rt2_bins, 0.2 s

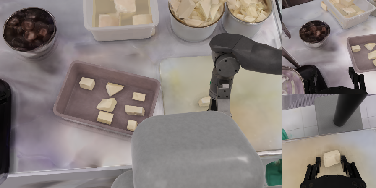R 266 -150 49, -49 4 -87, 8 100 0, 46. L 360 439 233, 76 -31 -57, -37 -93 1, 72. Camera -32 81 1051, 40 -2 -92, -6 -100 0

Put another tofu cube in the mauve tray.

0 128 128 124 127 127 129 111 128 128 128 128 128 128 0
